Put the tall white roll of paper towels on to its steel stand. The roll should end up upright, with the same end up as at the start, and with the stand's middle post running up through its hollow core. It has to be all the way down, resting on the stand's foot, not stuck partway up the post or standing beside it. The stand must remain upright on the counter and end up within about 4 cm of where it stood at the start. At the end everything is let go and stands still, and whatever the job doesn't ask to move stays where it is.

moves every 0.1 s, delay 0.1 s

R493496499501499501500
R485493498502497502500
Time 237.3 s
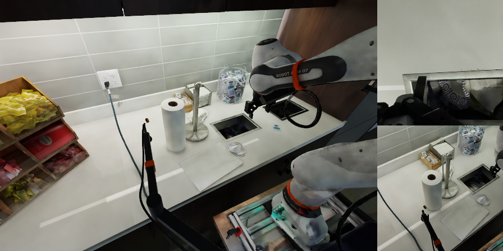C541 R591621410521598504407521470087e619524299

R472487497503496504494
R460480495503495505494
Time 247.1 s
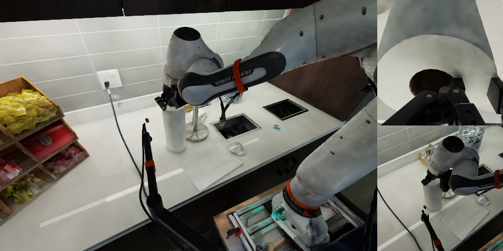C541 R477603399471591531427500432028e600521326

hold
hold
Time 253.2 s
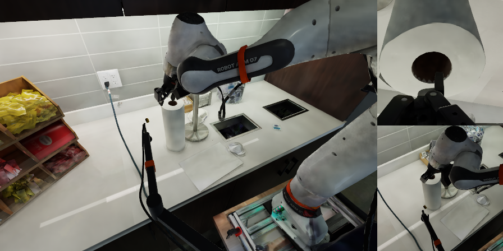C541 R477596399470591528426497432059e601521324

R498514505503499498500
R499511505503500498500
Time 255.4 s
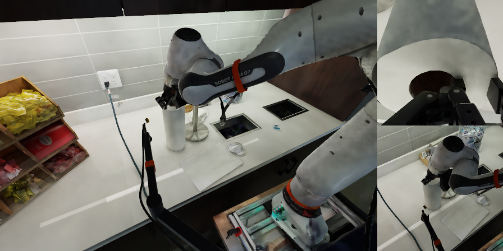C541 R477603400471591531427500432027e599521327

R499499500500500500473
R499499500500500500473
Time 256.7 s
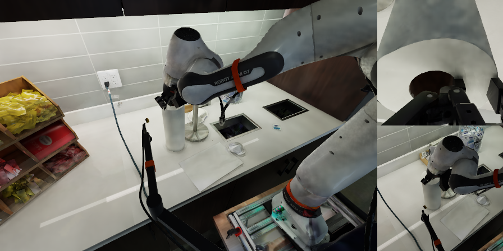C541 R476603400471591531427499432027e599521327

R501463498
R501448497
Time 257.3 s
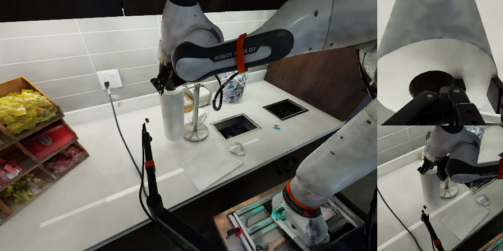C541 R475582402472590534425502434027e600521326

R502422490498497501490
R500423490498496502490
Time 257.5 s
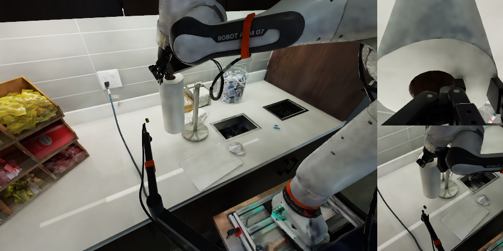C541 R476570402473590535424502435027e600521325

R498424490498496501490
R496426491497495501490
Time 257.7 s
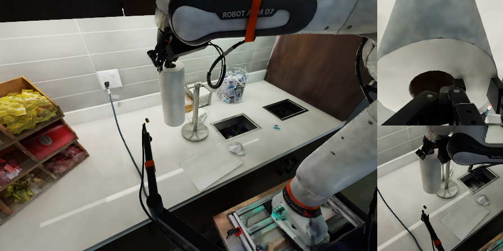C541 R477558402473589536424502435027e600521325

R493427492497495501490
R492427498498495501490
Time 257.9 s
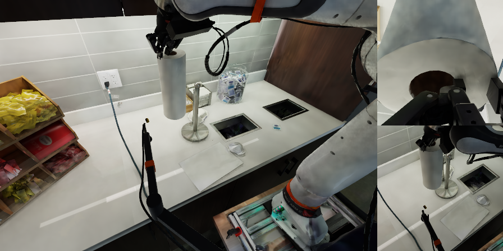C541 R478546400472589536424502436027e600521326

R492428503498495500490
R496429508499494500490
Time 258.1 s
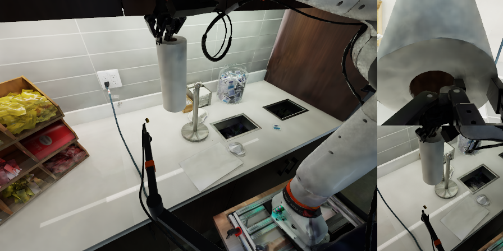C541 R479534400472589536423502436027e597522329

R497433511498494501490
R495453510497494501490
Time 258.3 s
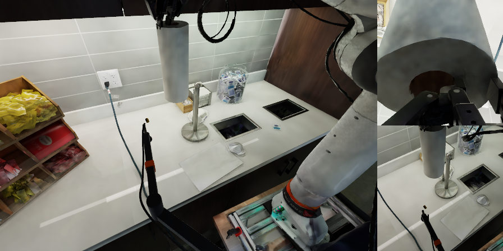C541 R481523401473589537423503436027e593524334

R503460516497494502490
R512463523497493502490
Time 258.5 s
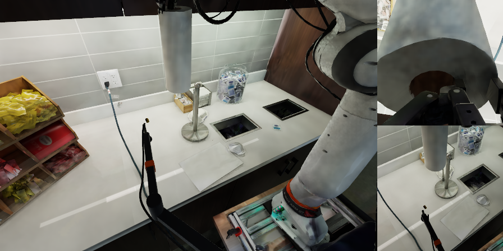C541 R484514403474589537423503437027e587526340

R520474526498493502490
R524485526498492502490
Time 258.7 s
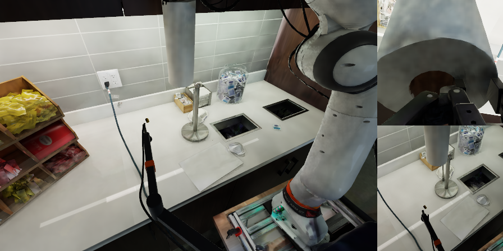C541 R487509407473589537422503437027e581530344

R525495526499493501490
R516499517500493500490e517493505
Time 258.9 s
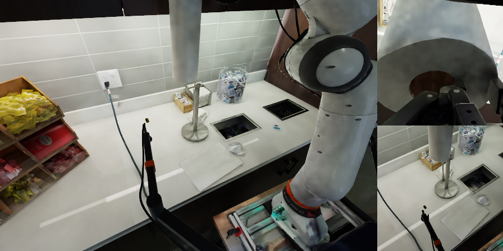C541 R492506413472589535423501437027e578532347

R514504510501493499490e541479489
R511509501501493498490e543477478
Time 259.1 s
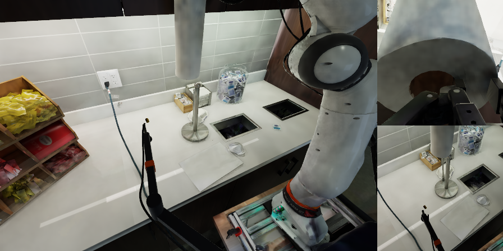C541 R496506418470589534423499436027e581531349

R513514500502494498490
R518518502502496497490
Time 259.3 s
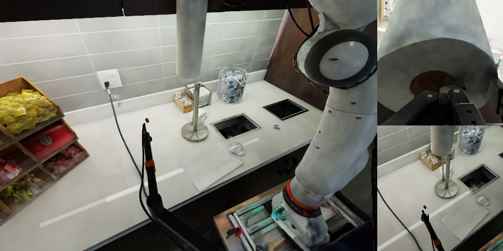C541 R497506420468589533425497434027e585529349

R519517503502497496490
R519519503502497496490
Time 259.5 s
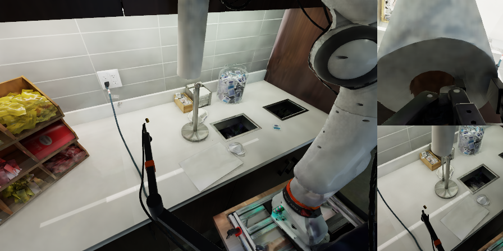C541 R499507422469589533425498434027e590527346

R514519501501496498490
R510518500501496499490
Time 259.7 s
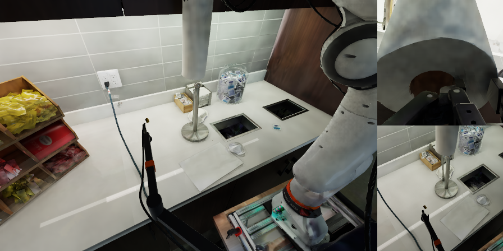C541 R502509423471589534424500435027e593525344

R510517500501496499490
R509515498501496500490
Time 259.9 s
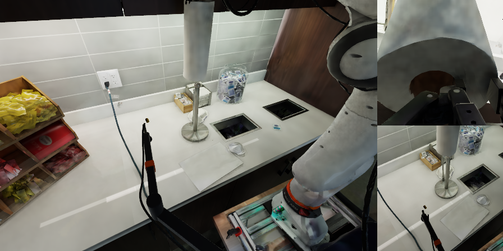C541 R504511424471589534424500435027e595524341

R506511496501496500490
R506510496501496500490
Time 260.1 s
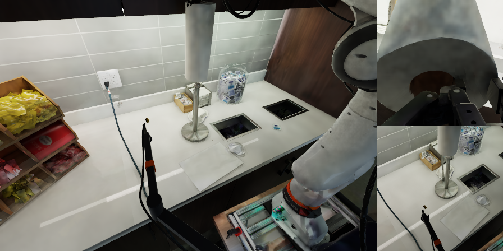C541 R505513425472590534424501435027e596524340

R505510496500496501490
R505510497500495501490
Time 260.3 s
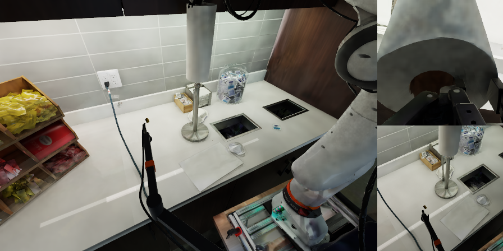C541 R506514426472590535424502435027e597523339

R505509497500495501490
R503507495501495501490
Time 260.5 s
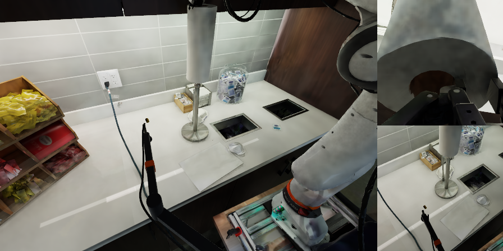C541 R507515426472590534424502435027e597523338

R501505494501495501490
R500504492500495502490
